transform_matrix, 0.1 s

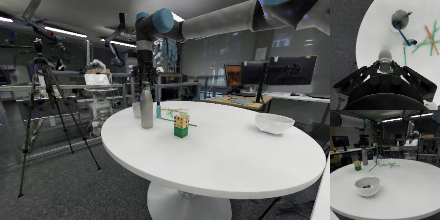R 755 313 241, 0 0 -100, 26 -97 0, 42. Camera 175 566 270, 81 -52 -26, -54 -84 1
matrix: 0.966 0.258 -0.004 0.755 0.258 -0.966 -0.001 0.313 -0.004 0.000 -1.000 0.241; gripper: 0.042

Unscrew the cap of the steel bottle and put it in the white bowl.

matrix: 0.966 0.258 0.001 0.755 0.258 -0.966 0.003 0.313 0.001 -0.003 -1.000 0.244; gripper: 0.002
